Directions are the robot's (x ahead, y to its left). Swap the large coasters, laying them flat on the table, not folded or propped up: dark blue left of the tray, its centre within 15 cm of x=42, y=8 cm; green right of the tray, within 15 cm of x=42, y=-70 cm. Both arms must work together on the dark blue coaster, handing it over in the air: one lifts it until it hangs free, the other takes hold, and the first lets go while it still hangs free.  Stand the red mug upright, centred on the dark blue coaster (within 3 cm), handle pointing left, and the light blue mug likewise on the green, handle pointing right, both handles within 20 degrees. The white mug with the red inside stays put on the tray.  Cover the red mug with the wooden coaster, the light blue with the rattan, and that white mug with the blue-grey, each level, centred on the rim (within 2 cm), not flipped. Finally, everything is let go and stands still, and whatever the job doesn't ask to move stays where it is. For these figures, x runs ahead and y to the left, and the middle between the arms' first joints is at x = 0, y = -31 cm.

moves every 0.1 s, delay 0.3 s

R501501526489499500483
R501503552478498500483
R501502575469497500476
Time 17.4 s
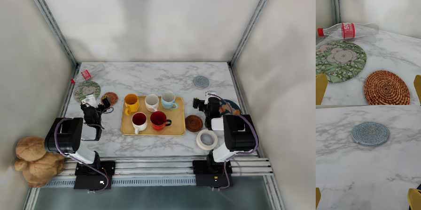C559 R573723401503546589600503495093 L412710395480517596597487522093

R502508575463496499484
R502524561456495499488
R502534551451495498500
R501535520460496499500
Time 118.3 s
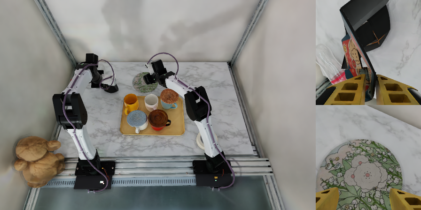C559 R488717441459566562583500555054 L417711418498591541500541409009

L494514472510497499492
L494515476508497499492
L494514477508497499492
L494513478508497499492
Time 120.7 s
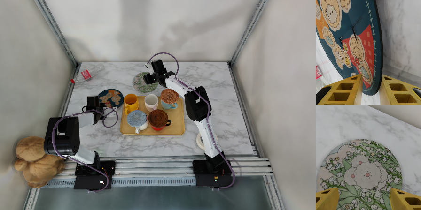C559 R488717441459567562583500555054 L417734390497577564501564423016

L501505494497500499514
L501505495497500499514
L501502497498500499508
hold
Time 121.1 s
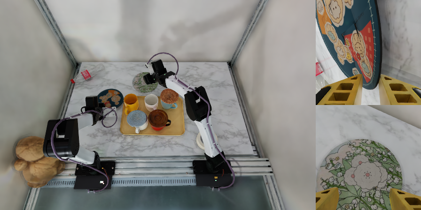C559 R488717441459567562583500555054 L416734389496576564502564424019

hold
hold
L501495489
L502491476
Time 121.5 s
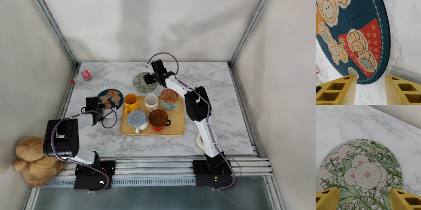C559 R488717441459567562583500555054 L416735388496578562503563422029

L502480470
L503474470
L502464478
L502460482496501500500
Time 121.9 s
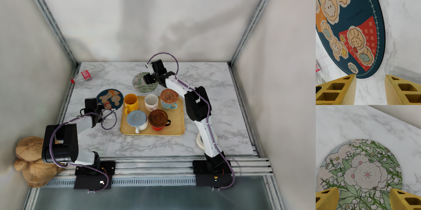C559 R488717441459567562583500555054 L417732384496577564503564423029

L501471491495501500500
L501482496496500500500
L501498496495500500500
L501502498496500500500
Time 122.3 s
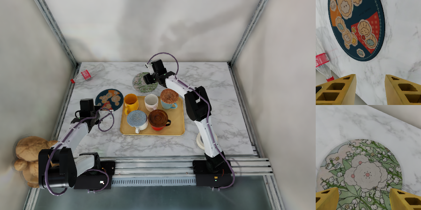C559 R488717441459567562583500555054 L417719378496575566503566425029

L501497503
L501495505
L501495506
L500497505
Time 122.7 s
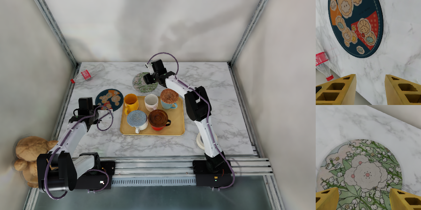C559 R488717441459567562583500555054 L417718376496578563503563422029

L500499502
hold
hold
hold
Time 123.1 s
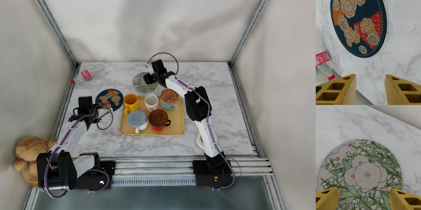C559 R488716441459567562583500555054 L417717377496578563503563422029

R492510502498499499494
R485520504497499498494
R478532505496499497488
R475558502492498495491
R476585498486499491491
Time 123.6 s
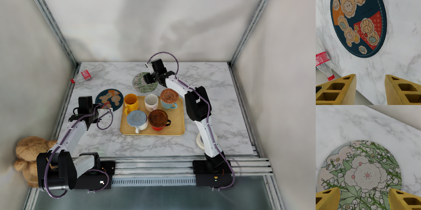C559 R487714442458565563583500555050 L417717377496578563503563422029

R480595496484499489500
R486585496485501490500
R492574495488501492500
R498563495490502493500
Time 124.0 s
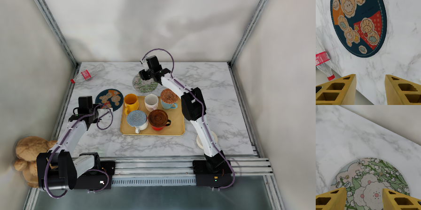C559 R478714445455563563581500558037 L417717377496578563503563422029

R502558494492502494500
R504556495492502494500
R504556494493502494500
R504557494493502494500
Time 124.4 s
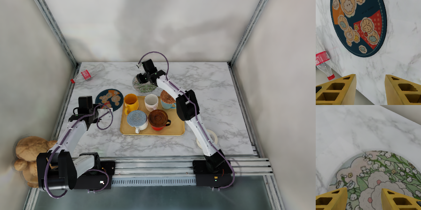C559 R474723445456568559581501559036 L417717377496578563503563422029

R504559494493502494500
R504561494493502494500
R504563494493502494500
R504562495493502495500
R503559495494502495500
R503557496494502495500
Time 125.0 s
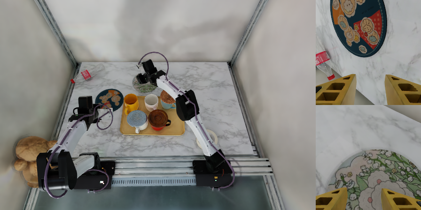C559 R474724445456569558581501559036 L417717377496578563503563422029

R503555496494502495500
R502554496494502495500
R502553497494502496500
R502549496495502496500
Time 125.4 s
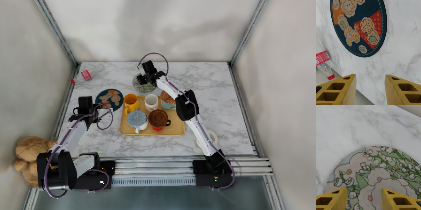C559 R474725445457569558581501559036 L417717377496578563503563422029

R502536496496501497500
R501517498
R500500500500500500500
hold
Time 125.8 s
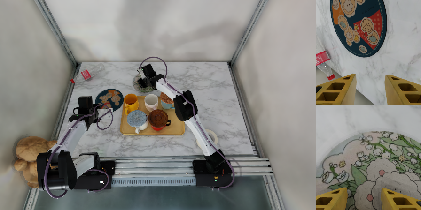C559 R475736444460573556581501558036 L417717377496578563503563422029

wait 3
R500502499
R500503499
R500503498
R500504498
R500505497498500499500
R501505496497500498500
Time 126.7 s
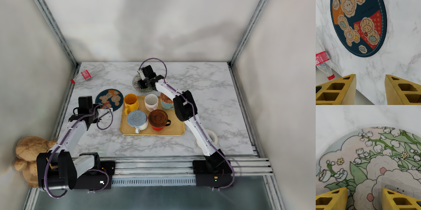C559 R475737444460572556582500558036 L417717377496578563503563422029

R501505496
R501505496
R501505496
R501505496
R501504496
R502505496
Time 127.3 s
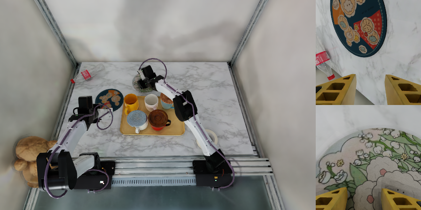C559 R475737445460572557582500558036 L417717377496578563503563422029

R502504496
R502504497
R502504497
R502504497
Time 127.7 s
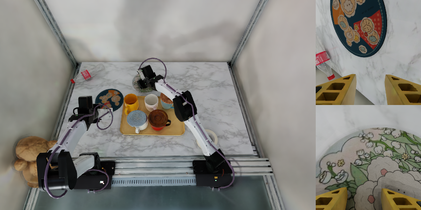C559 R474737445460573556582500558036 L417717377496578563503563422029

R501504497
R501504497
R501504498
R501504498
R501503498
R501503499
R501503499
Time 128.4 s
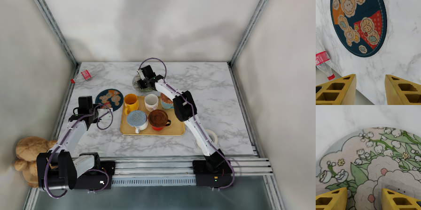C559 R475737444460573556582500558036 L417717377496578563503563422029

R500503499
R501503499
R501503499
R501503499
R501503499
R501503499
R501503499
R506502499499501500500
R511501499499502499500
R516501499498502499500
R520500500497503498500
R525499500496504498500
R527499499495504497500
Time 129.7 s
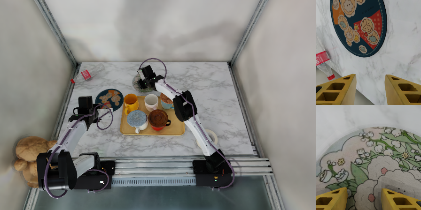C559 R475737444460572556582500558036 L417717377496578563503563422029

R534499500494505497500
R539499502494506497500
R544499503494507496500
R545498504494508496500
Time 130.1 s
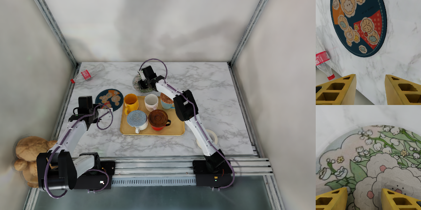C559 R476737443460573556582500557036 L417717377496578563503563422029

R545499504494508496500
R545499503494508496500
R546499502494508496500
R547498502494508496500
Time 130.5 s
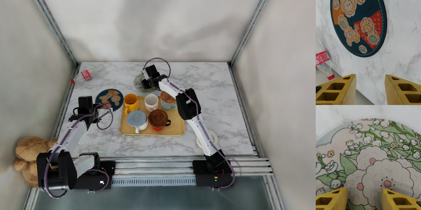C559 R483737444463575555584501555036 L417717377496578563503563422029

R555499503493510496500
R562498502492511495500
R568499501491512495500
R571500499490512494500
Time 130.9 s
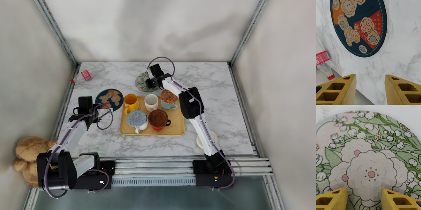C559 R490737444466577554586501551036 L417717377496578563503563422029

R571501496489512494500 L522484498497502499500
R569501493489512494500 L544468495493503498500
R569501490488512494500 L560455491489503497500
R569501488488512494500 L558457484485499498500
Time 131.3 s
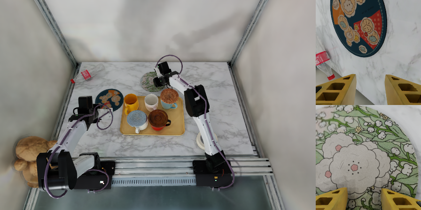C559 R505737446473581552590502544035 L417717377496578563503563422029

R569501486487512494500 L554474476479496500500
R569500483487513494500 L552487472475495502500
R568500480487513494500 L555498472475495503500
R567500478487513495500 L557503474476495504500
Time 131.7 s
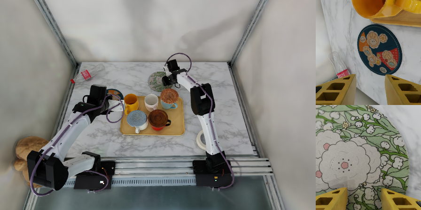C559 R520737446479585548593502536035 L441696380508577563497563423029

R567500476487513495500 L560511475478496504505
R566499475487513495500 L561515477479496505505
R565499472487513496500 L562517478480496505500
R564498470487513496500 L564516480481497505500
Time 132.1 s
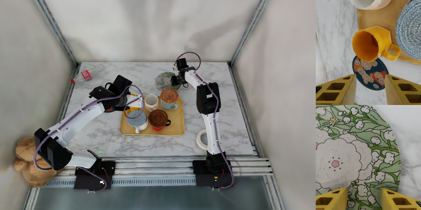C559 R536737444486589543596503526035 L466689375513587548495549413030

R562498466487513496500 L565517480481498505500
R560498464487512497500 L565518479481499505500
R558498461488512497500 L564528477480500506500
R555498460488512497500 L562538476478501507500
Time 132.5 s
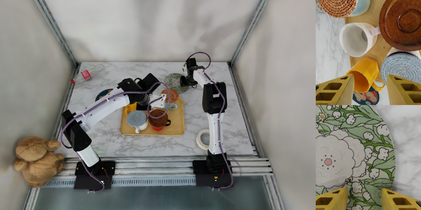C559 R551737439491593536599503516035 L492688372515592536493537408034

R547496463490510497500 L553558476477502508500
R539496466491509497500 L545572477477502509500
R534496468492507497500 L519561479481501510500
R532496469493507496500 L503540483486500508500
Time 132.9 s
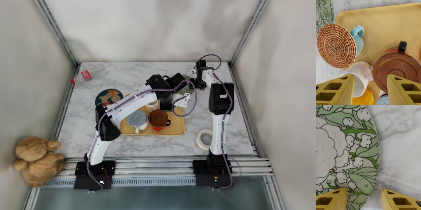C559 R565737431495596529600504506035 L520691370520594526492528404034

R531496469493507496500 L490521486490500507500
R531496469493507496500 L489513489492500506500
R530496469494507497500 L489513490493500506500
R530496468494507497500 L489512491493500506500
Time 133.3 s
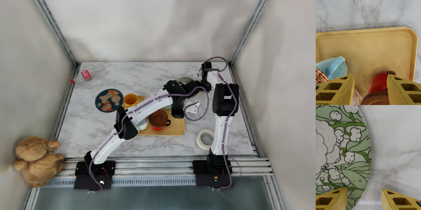C559 R571738425496597524600504501035 L531705367518597514489516402034

R528496470494506497500 L490512493494500505500
R526496473495506496500 L492511495496500505500
R523496474495505496500 L495510497497500504500
R523496473495505496500 L497506499
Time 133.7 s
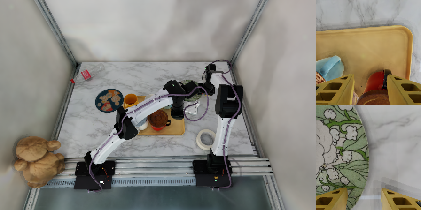C559 R576738419497598521600504496035 L530705365516598511489513401034

R522496474496505497500 L499505501
R521496475496505497500 L501505502
R520496475496505497500 L501504501
R519496477497504497500 L502503501
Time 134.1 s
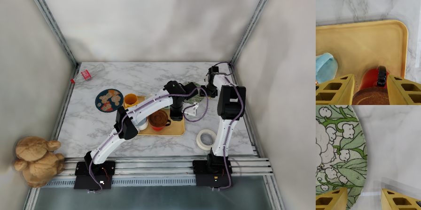C559 R580738414497598518600504493035 L528707363513599508488509401034

R519496476497504497500 L502500501
R519496476497504497500 L502497502
R518496477498504497500 L501496501
R518496478498504497500 L501497501
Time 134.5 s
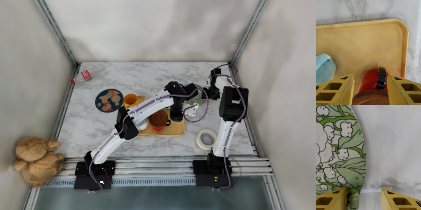C559 R582738409498599516599504490035 L528708363511599507488508401034

R519496474498504497500
R521497470498505497500
R519497475498504496500
R516498484498503496500
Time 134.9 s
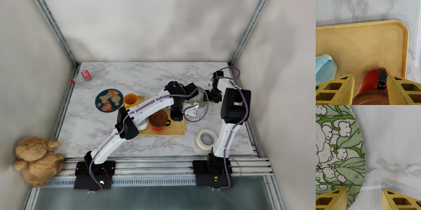C559 R584738404498599515599504487035 L528708363512599507488509401034

R513498492499502496500
R512498493499502496500
R512499493499502496500
R512499493499501496500
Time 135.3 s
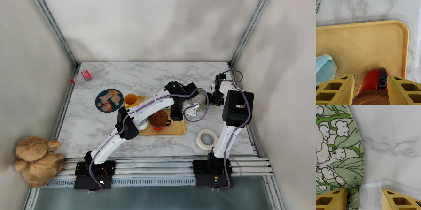C559 R586738399498599514599504484035 L528708363512599507488509401034

R512484493499501496500
R511469493499502496500
R511455493499502496500
R510441498501501497500
R508428508507500498500
R507421513510500498500
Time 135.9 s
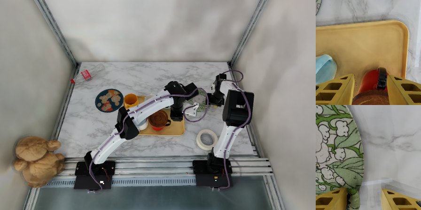C559 R587737396499600509599502484035 L528708363512599507488509401034

R505435510510500498500
R504452508509500498500
R503467505507500499500
R503472508508500499500
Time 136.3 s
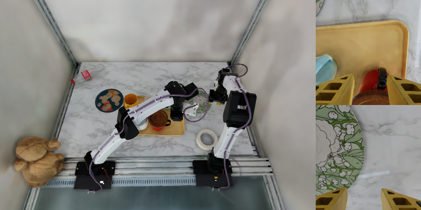C559 R588725396500600505598501483035 L528708363512599507488509401034

R504471512510500499500
R504471514511500499500
R504473513511500499500
R503479509508500499500
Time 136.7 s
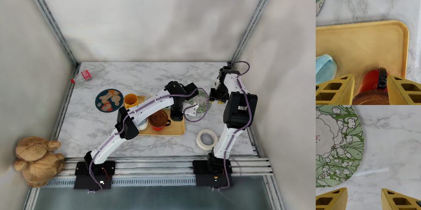C559 R588722394500600503598500483035 L528708363512599507488509401034

R501490506505499500500
R500499504
R499504502
R499504502
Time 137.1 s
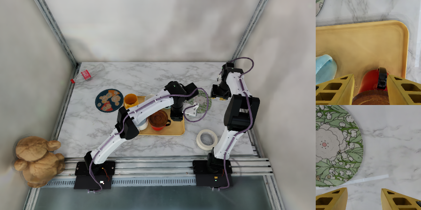C559 R589715397502599512598500482035 L528708363512599507488509401034

R499504502
R499504502
R499503501
R499503501
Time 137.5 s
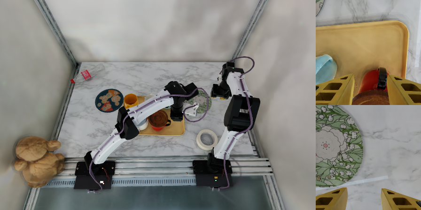C559 R589714397502599513599500483035 L528708363512599507488509401034

R499504500
R500503500
R500503500
R500503500 L497504498500501502500
R500503500 L494509495500501504500
R500503499 L491514493500502506500
R500503499 L489515493500502507500
R500503499 L492506494502503504500
L495501494503503502500
L495500494503504502500
L495501494503504502500
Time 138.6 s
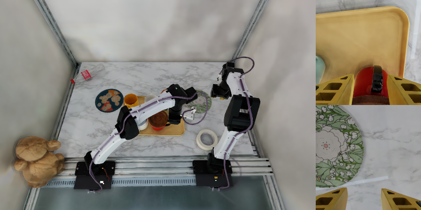C559 R589715397502599513599501483035 L524715362502600504488504401034

L495502495502504502500
L495503497502503502500
L495503499501503502500
L495505499501503502500
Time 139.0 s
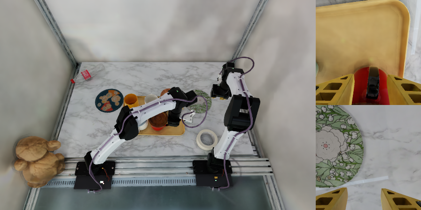C559 R589715397502599513599501483035 L522719360498600503486503401034

L494508499500503503500
L492512499499503504500
L492513500499503504500
L491517501498502505500
